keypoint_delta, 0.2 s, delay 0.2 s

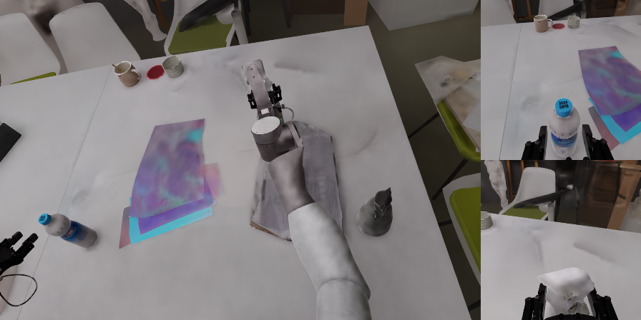R -83 642 626, -10 36 93, 99 -4 12, 53. L -726 625 232, 14 41 90, 99 0 -16, 45. Camera 853, -20 83 52, 97 23 0

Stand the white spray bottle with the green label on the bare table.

R499500486531498503449501496 L500500500505500499496500501
